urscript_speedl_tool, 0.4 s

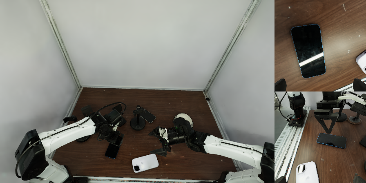R 89 693 292, -91 42 -2, -1 2 100, 88. L -121 758 334, 17 98 8, 91 -13 -39, 88. Camera 876, 1 72 69, 100 -2 0

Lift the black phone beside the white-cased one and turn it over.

speedl(in_tool([0.033, 0.016, -0.015, -0.04, 0.32, 0.05]), a=5) # right
rq_move(0) # right
speedl(in_tool([-0.007, -0.002, 0.041, 0.09, -0.10, -0.10]), a=5) # left
rq_move(1) # left
